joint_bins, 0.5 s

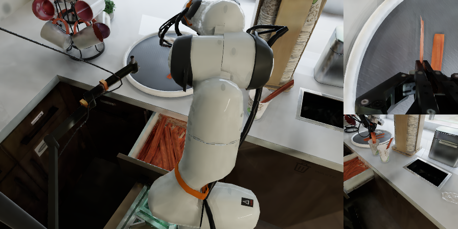R joints 20 26 2 -98 27 118 9, 566 329 71, -21 36 -91, 7 93 36, 6. Camera -232 -59 855, 54 32 -78, 49 -87 -1

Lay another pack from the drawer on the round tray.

127 134 128 131 130 130 128 1
